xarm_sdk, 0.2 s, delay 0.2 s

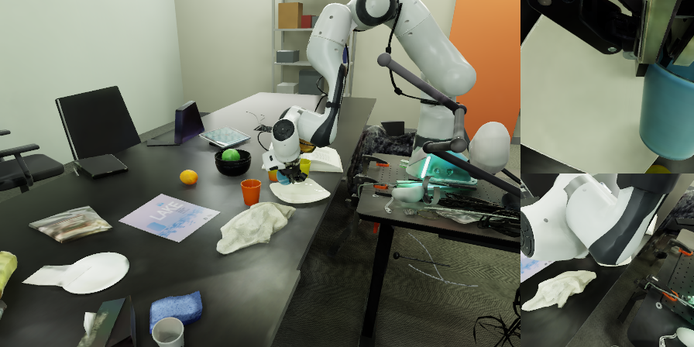R 469 97 78, 11 -64 -76, 95 -15 26, 6. Camera 98 1264 614, 37 -85 -38, -92 -39 -1
arm.set_servo_cartesian([468.9, 97.0, 78.5, 161.0, 36.6, 69.6])
arm.set_gripper_position(62)

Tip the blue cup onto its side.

arm.set_servo_cartesian([425.8, 87.5, 71.6, 174.4, 44.0, 91.8])
arm.set_gripper_position(3)
